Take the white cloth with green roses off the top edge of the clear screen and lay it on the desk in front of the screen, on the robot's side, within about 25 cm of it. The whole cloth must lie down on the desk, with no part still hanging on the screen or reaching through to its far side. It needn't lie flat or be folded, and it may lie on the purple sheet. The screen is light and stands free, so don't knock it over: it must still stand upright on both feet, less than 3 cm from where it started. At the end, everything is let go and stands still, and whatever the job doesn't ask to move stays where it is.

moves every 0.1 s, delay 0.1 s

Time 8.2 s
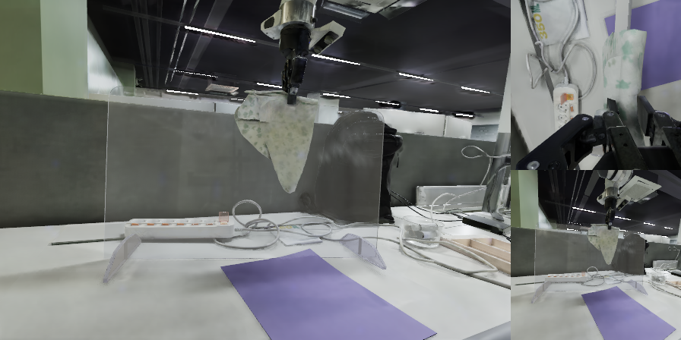C506 R522475413500600501514501401026e565398301

R502480500
R503489500
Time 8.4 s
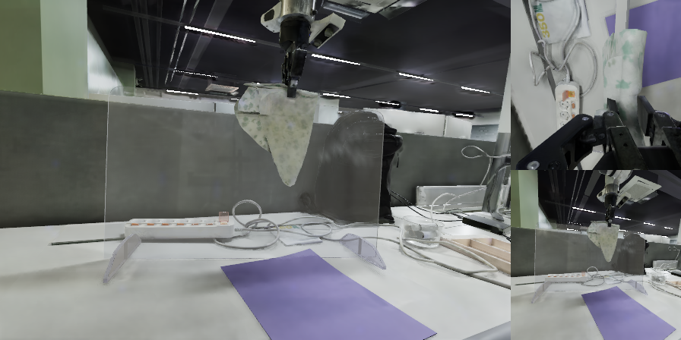C506 R521470413500600501514501401026e565398301

R503494499
R504495499
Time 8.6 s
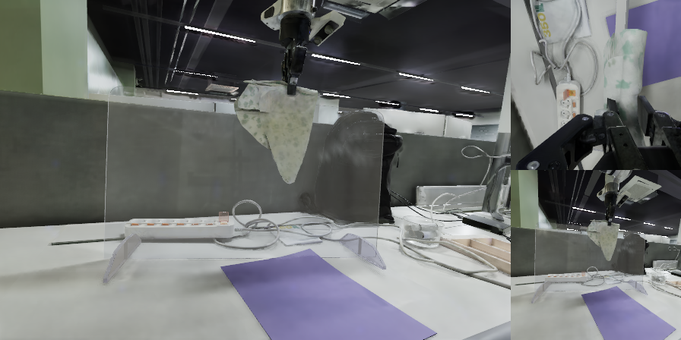C506 R521470413500600501514501401026e565398301

R504495499
R504496499
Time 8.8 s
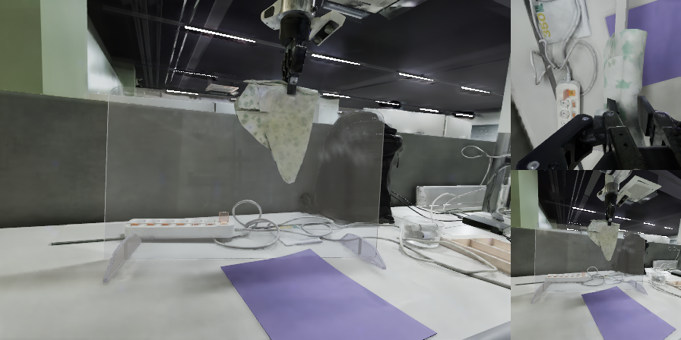C506 R521470413500600501514501401026e565398301

R504498499
R503500500
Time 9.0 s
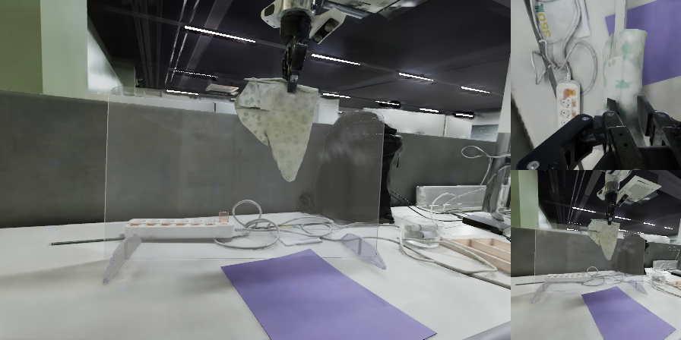C506 R521468413500600501514501401026e565398301

R502502500
R501503500
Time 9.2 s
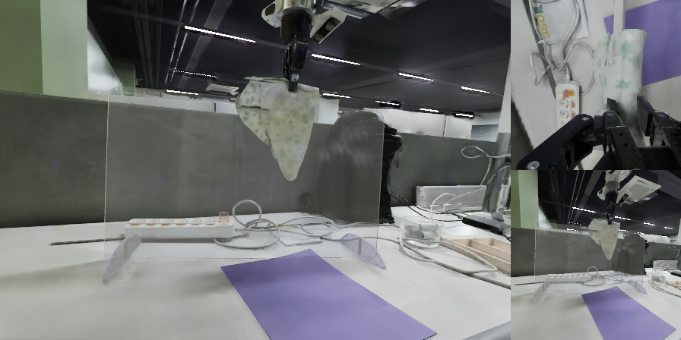C506 R522468413500600500514500401026e565398301

R501502500
hold
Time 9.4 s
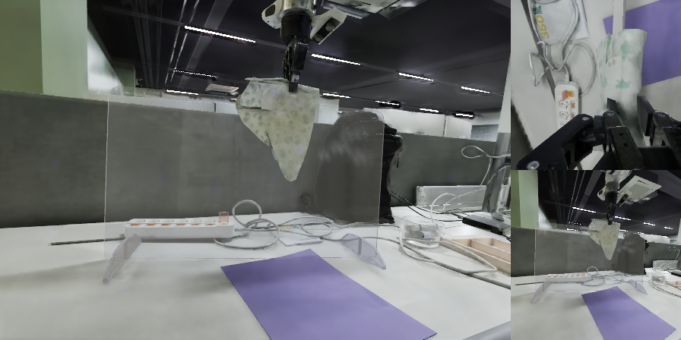C506 R522469413501600500514500401026e565398301

hold
hold
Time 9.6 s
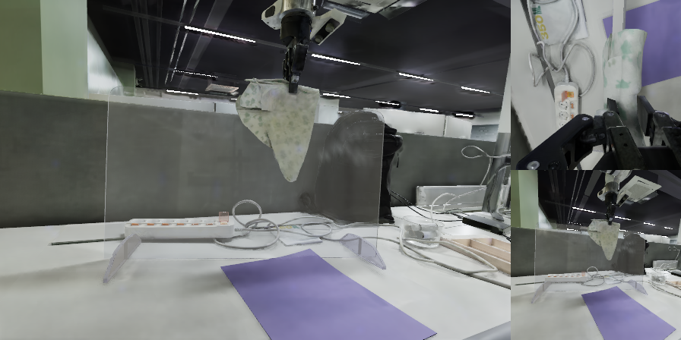C506 R522469413501600500514500401026e565398301

hold
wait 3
R500484500502499501490
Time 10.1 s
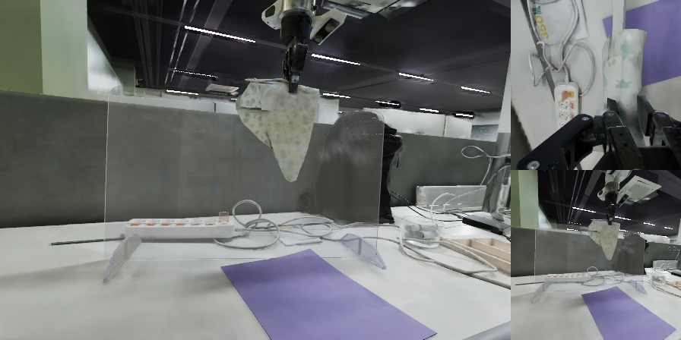C506 R522469413501600500514500401026e565398301

R500468500504499501490
R500447500507499501490
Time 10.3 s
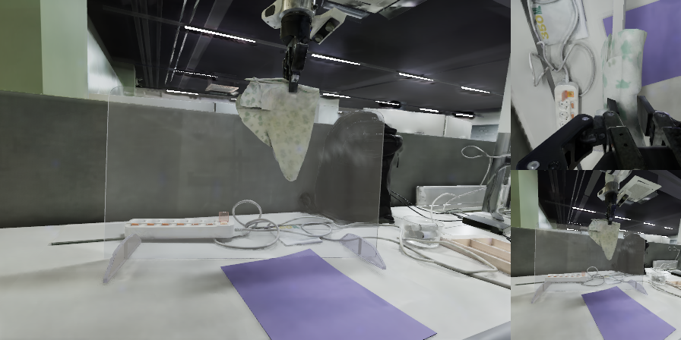C506 R522468413501600500514500401026e565398301

R501431500509499501490
R502422498510499501490
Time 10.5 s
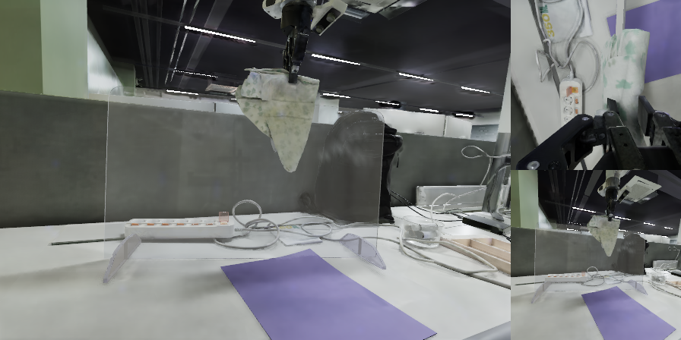C506 R521460414499600503514503401026e565398300

R502420498510500500490
R502423495510502500490
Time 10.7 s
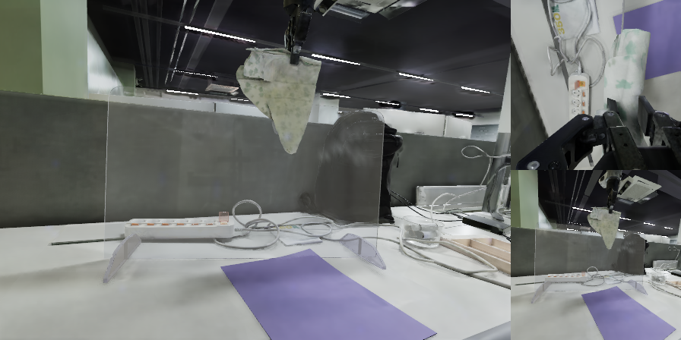C506 R522448414497600508514508401026e567397298

R501427493509504499490
R502443481507508500490
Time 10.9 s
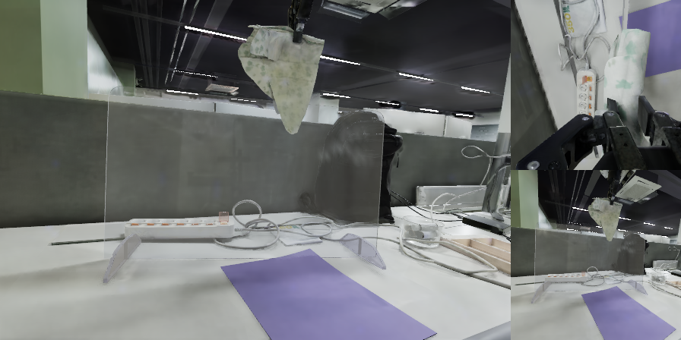C506 R522436413496599513514513402026e568396296

R503457470505512500490
R505479459501516500490
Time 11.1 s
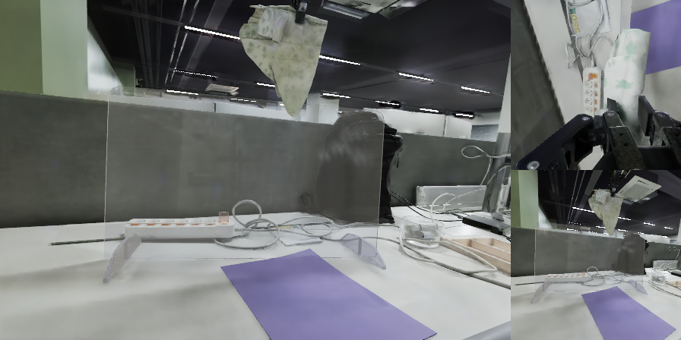C506 R523426410496599516511516402026e569395294

R506494452498518500490
R506505458497516500490
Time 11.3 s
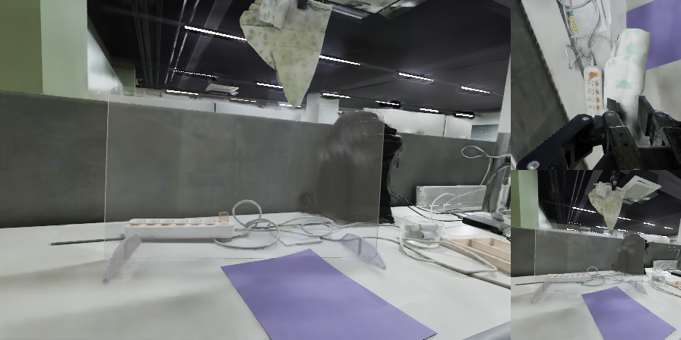C506 R523422405496599516503516401026e570394291

R507513456496517500490
R508518454495519500490
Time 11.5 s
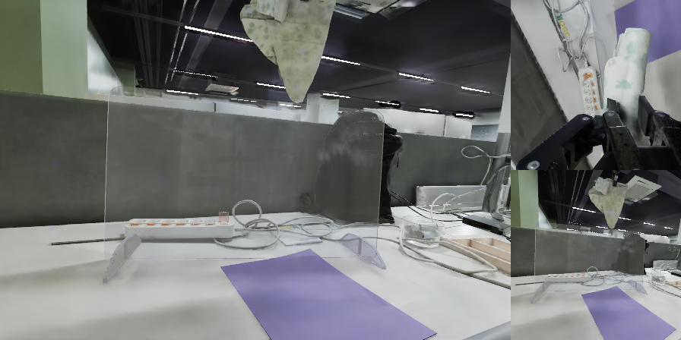C506 R523421399497599514495514401025e572393287

R507516462497515499490
R507523463497517499490
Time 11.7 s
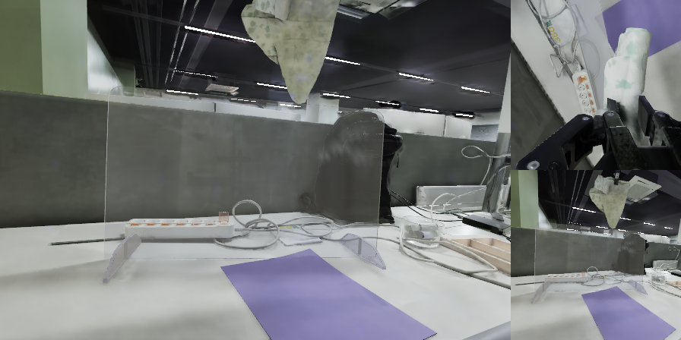C506 R524423394497599511487511401025e574392283

R507530464497519499490
R506528471498516499490
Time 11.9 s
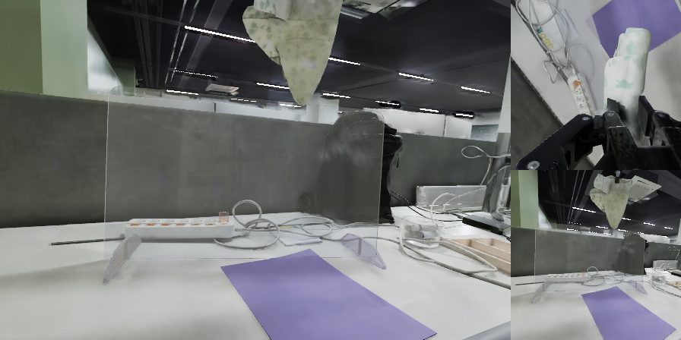C506 R525425389498600509479508402025e576391280

R505534474499516499490
R504539476499517499490
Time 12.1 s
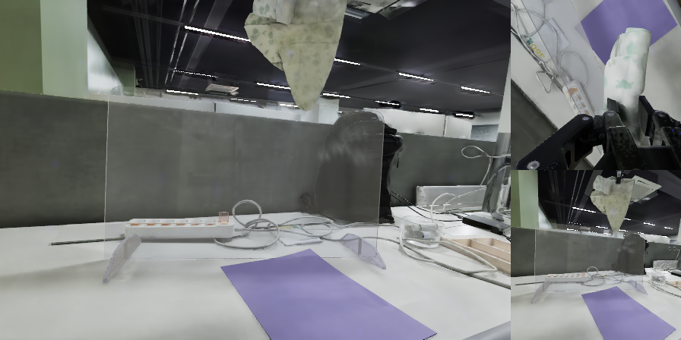C506 R526430384499600505470504405025e578391277

R503540479500516500490
R503544480500517500490
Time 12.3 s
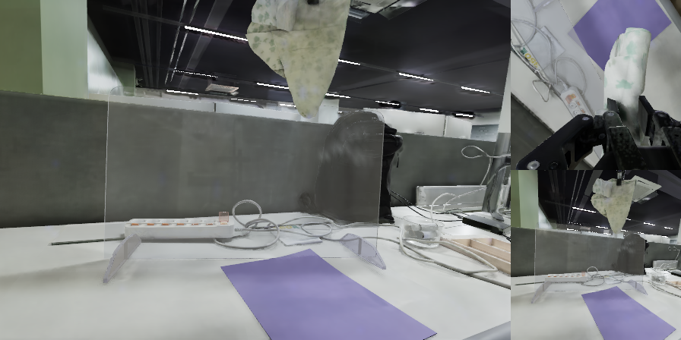C506 R526434382500600503464503407025e578390275

R503547480500519500490
R503543482501518500490
